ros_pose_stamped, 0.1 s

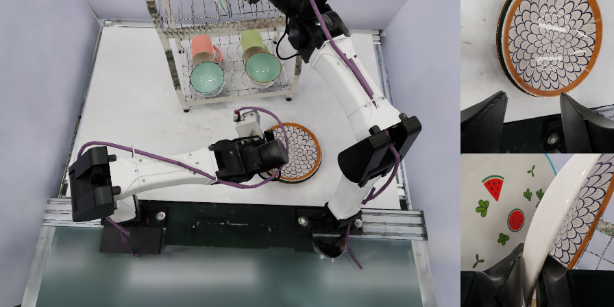R 506 6 428, 71 70 5, 70 -71 -1, 10. L 168 -95 137, 56 -32 -76, 12 -88 46, 60. Camera -38 -2 827, 30 1 -95, 4 -100 0
right_pose: {position: {x: 0.5058, y: 0.0064, z: 0.4280}, orientation: {x: -0.639, y: -0.258, z: -0.669, w: 0.278}}
right_gripper: {position: 0.0103}
left_pose: {position: {x: 0.1685, y: -0.0953, z: 0.1366}, orientation: {x: 0.930, y: 0.128, z: 0.272, w: 0.211}}
left_gripper: {position: 0.0599}

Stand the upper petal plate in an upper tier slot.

right_pose: {position: {x: 0.5023, y: -0.0022, z: 0.4048}, orientation: {x: -0.667, y: -0.256, z: -0.647, w: 0.268}}
right_gripper: {position: 0.0000}
left_gripper: {position: 0.0603}
